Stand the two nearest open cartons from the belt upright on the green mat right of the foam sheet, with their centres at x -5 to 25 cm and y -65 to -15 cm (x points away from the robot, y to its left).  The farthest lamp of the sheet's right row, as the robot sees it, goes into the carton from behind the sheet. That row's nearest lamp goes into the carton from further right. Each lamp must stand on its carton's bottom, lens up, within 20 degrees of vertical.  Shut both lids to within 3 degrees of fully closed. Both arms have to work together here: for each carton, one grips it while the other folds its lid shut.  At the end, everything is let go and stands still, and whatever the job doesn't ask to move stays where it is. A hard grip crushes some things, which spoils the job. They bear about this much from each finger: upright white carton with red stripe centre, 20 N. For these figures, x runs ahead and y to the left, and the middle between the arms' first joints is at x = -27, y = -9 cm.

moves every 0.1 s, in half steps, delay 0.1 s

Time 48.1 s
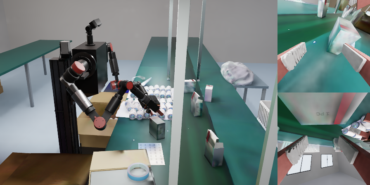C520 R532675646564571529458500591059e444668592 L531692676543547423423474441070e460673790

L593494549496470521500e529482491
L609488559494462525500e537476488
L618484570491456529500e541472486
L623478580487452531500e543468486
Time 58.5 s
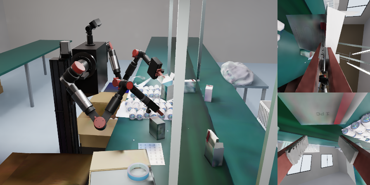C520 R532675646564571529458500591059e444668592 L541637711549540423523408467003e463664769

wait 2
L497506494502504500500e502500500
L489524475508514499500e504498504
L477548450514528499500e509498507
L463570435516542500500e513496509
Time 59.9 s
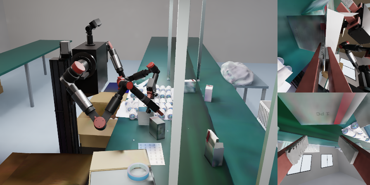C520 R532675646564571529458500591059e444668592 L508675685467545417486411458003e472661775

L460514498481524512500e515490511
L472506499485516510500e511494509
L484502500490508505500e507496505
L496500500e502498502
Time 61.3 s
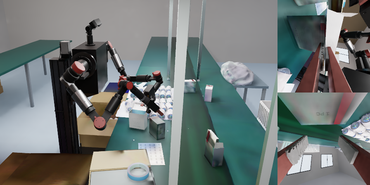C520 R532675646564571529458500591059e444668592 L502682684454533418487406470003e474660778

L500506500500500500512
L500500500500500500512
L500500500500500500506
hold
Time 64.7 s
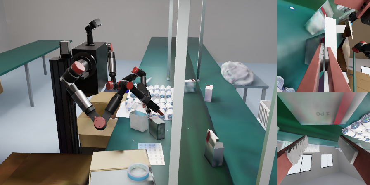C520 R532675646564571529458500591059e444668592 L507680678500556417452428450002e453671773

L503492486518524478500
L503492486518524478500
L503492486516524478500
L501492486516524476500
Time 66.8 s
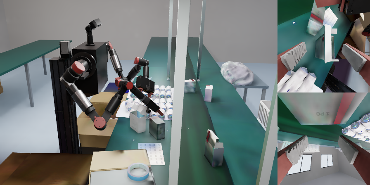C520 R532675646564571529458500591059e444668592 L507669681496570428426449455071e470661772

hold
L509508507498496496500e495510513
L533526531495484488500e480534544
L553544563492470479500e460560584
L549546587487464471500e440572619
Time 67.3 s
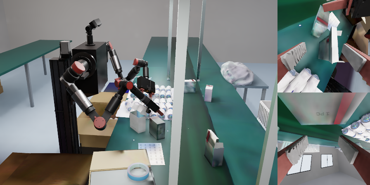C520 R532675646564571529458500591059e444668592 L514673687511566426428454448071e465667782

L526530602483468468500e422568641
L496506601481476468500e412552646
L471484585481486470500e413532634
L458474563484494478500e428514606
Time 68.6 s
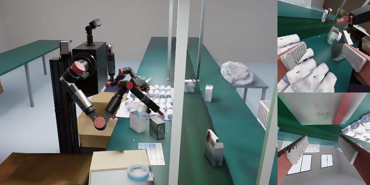C520 R532675646564571529458500591059e444668592 L511674710545542421426467441071e437680814

L449588429504502478500e364522431
L425592417507502473500e345508419
L407578413511504471500e343488418
L399558416511506471500e357472422
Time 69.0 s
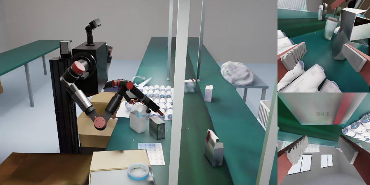C520 R532675646564571529458500591059e444668592 L497693693550537422420487442071e413682801

L412534431509508475500e389466439
L441516456507506485500e434476463
L478504482e474488485
L496500496
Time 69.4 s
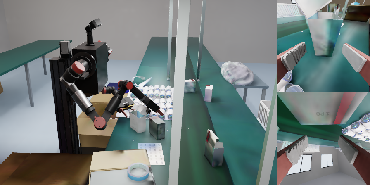C520 R532675646564571529458500591059e444668592 L484697683551535421416500445071e395678791

hold
hold
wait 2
L507504493
L511508485
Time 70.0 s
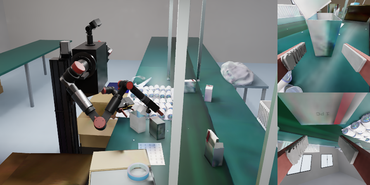C520 R532675646564571529458500591059e444668592 L485697682551534421416500445071e395677790

L512506483
L510506483
L509506485e500496478
L509504487e498494478
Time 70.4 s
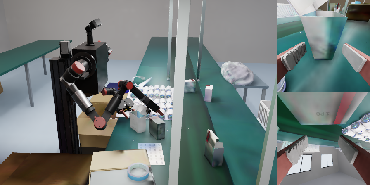C520 R532675646564571529458500591059e444668592 L487699679551535421416501446071e397677787

L507502491
L505504491
L505504491
L507504491
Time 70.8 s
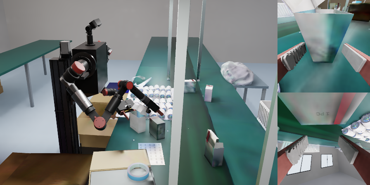C520 R532675646564571529458500591059e444668592 L488700677551535421416500445071e397677784

L507502491
L505502493
L503502494
L503502494
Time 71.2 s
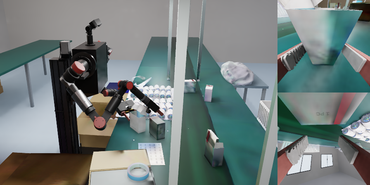C520 R532675646564571529458500591059e444668592 L489700675551535421416500445071e398677783

L505502493
L505502493500498500500e497494486
L503502494e494494484
L503504494
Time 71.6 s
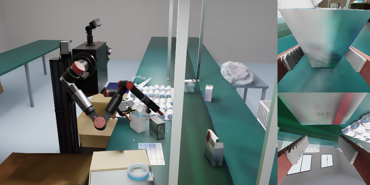C520 R532675646564571529458500591059e444668592 L490701674552534422417500445071e399676781

L505504493
L505502493
L505502493
L502502496
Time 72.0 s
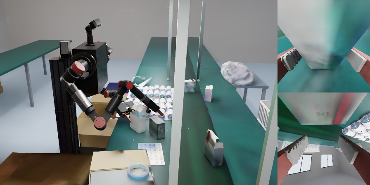C520 R532675646564571529458500591059e444668592 L491702673552535422417500445071e399676779

L500500498498500500484
L500500500500500500484
L500500500500500500491
hold
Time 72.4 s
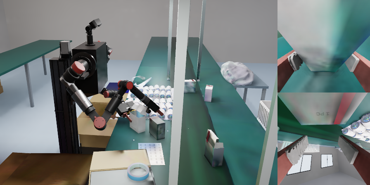C520 R532675646564571529458500591059e444668592 L491701672552534422417500445058e399676779

hold
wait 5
R504498502502502500500e502500502
R515498505510508503500e505500510
R527498507519516508500e512500519
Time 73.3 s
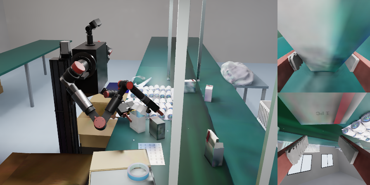C520 R533676646564571529461497592059e445668593 L491701672552534422417500445057e399676779

R537498512527524511500e517498526
R548498517536530516500e522498534
R554500521544534520500e524496542
R557502526551538523500e525494548
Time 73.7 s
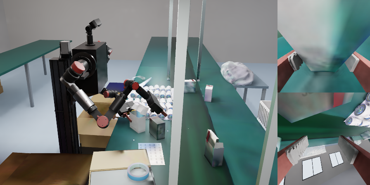C520 R543675649562570534484470594059e449667599 L491701672552534422417500445057e399676779

R558508534555540529500e528492553
R559512542558542532500e530488559
R553516551558542536500e528484561
R546522560558542540500e527482564
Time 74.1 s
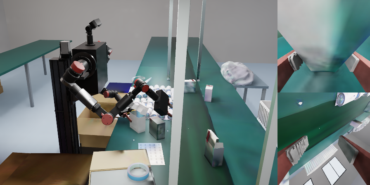C520 R555678657558569543524435572059e454665611 L491701672552534422417500445057e399676779

R539526570559542544500e525480564
R530530579557540546500e521478564
R521532584555536547500e518478562
R509534590551532547500e514478559
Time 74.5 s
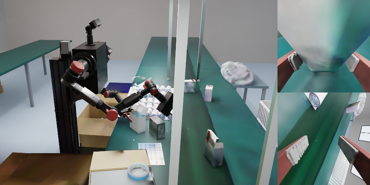C520 R561685673550566555564428527059e459661624 L491701672552534422417500445057e399676779

R499534593545530548500e512476555
R491532591541526546500e509476551
R487528586535522543500e507478546
R482524578528518537500e506480540
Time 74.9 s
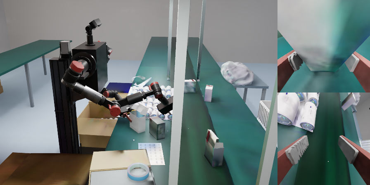C520 R560692691541563566587452492059e461657634 L491701672552534422417500445057e399676779

R482518564521512530500e503484532
R485514548514508523500e502488522
R491506529509506513500e501494512
R495502511e499500506
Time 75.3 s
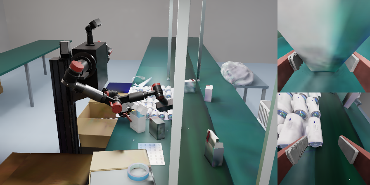C520 R557695702535562570593469481059e462654639 L491701672552534422417500445057e399676779

hold
hold
hold
hold
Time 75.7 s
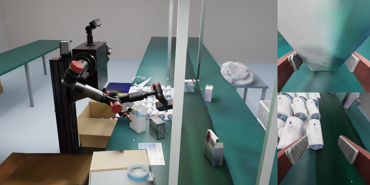C520 R557695702535561570593469480059e462654640 L491701672552534422417500445057e399676779

R501510508506500501505
R501520514515500505505
R499524514517500506500
R501524508508502503500
R500524504
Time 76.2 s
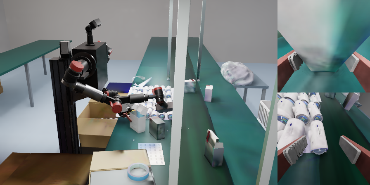C520 R557700705534556576594474477063e462653639 L491701672552534422417500445057e399676779

R500524502
R500524502
R500524502
R500524502
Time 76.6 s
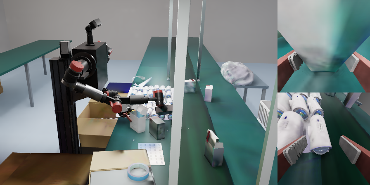C520 R556705706534556576594474477063e463652639 L491701672552534422417500445057e399676779

R504522504
R509520507
R511516507
R511512505
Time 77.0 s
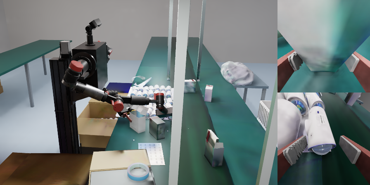C520 R558710707534556576594474477063e465650639 L491701672552534422417500445057e399676779

R502506504502500500489
R494502503502500500489
R496502502500500500460
R498502502500500502460
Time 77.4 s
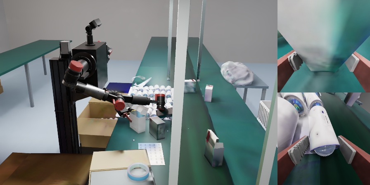C520 R558709707534555576594474477052e466648639 L491701672552534422417500445057e399676779

R500500500500500500460
R500500498500500500460
R498502500500500500460
R500500500500500500460
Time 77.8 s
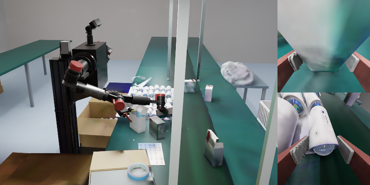C520 R559709707534555576594474477050e466649639 L491701672552534422417500445057e399676779

R499490492
R501480486
R500478484
R499486490
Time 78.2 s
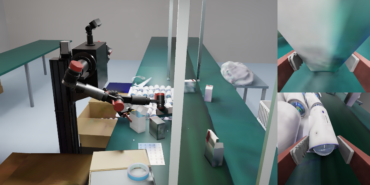C520 R558706705534555576594474477050e465650638 L491701672552534422417500445057e399676779

R499486490
R499478486
R500476484
R501486490
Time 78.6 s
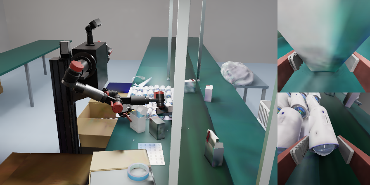C520 R558703703534556576594474478050e463652638 L491701672552534422417500445057e399676779

R500496498
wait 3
R502496498e500500500
R502486496499496494490e500502498
R501474494499492488490e498504496
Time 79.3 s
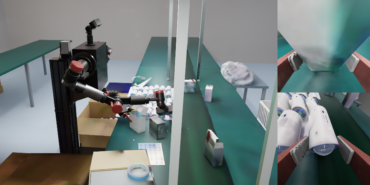C520 R558701702533555576594473479050e463653637 L491701672552534422417500445057e399676779

R501462492498490484490e495508494
R499450490498486478490e493510493
R497440486495484472490e491512491
R492434483495482468490e489516491
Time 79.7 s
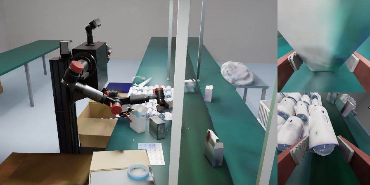C520 R558691700535551579590458488050e462655636 L491701672552534422417500445057e399676779

R486428477492480463490e489516489
R477424474490478461490e487518487
R469420471490476457490e488516485
R461420468487474453490e486518485
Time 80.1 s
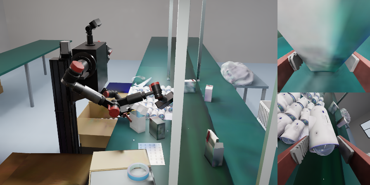C520 R553674695536546581573432506050e459658633 L491701672552534422417500445057e399676779

R452422467483472451490e484518486
R442426464481472450490e484518486
R434432463479472448490e480520484
R426440463474474446490e480520484
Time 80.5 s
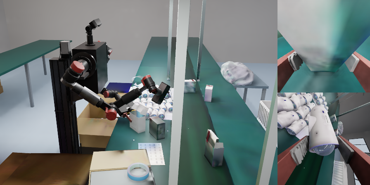C520 R541659687535544583539413530050e456662630 L491701672552534422417500445057e399676779

R420448462472474447490e478520484
R416458462470474447490e478520484
R414468463468474447490e480518484
R412478463467474449490e480516484
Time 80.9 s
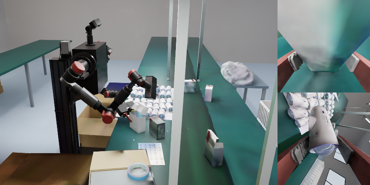C520 R523649679537548580495415553050e452666627 L491701672552534422417500445057e399676779

R412486463465476453490e480516484
R416492464463478456490e482514486
R420498466465480457490e480514486
R424504468466480461490e481514488
